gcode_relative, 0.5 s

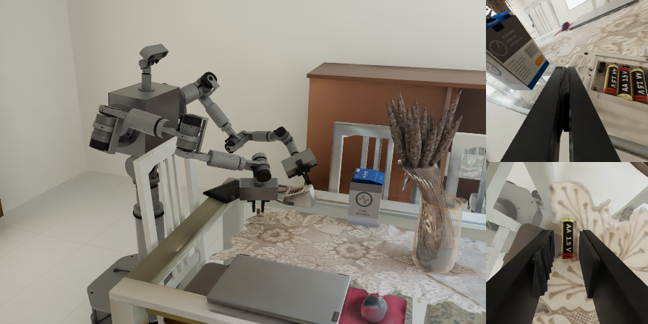R 473 -96 39, -16 48 -86, 94 33 1, 25. L 618 133 86, 50 -82 -29, -83 -36 -43, 0. Camera 982 -1680 836, -32 88 -34, 94 34 0

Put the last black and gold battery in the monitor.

T1 G91 G1 X-3.7 Y7.4 Z-13.4 A0.0 B0.0 C0.0 S23.7
